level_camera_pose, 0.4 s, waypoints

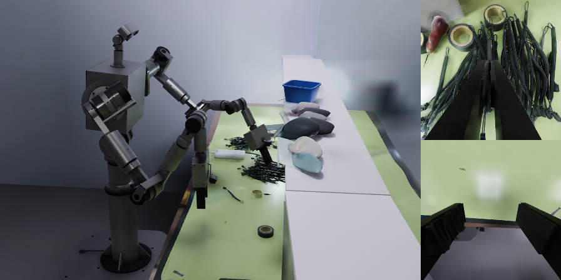R -28 711 1347, 3 100 0, -8 0 -100, 72. L 271 790 1885, 42 87 -27, -53 -1 -85, 3. Camera 844, 0 34 94, 100 0 0
R493678587503600500492500400072 L568698721542587473447499415003

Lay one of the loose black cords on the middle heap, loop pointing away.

R493677587503600500492500400072 L568700722543586474447500415022
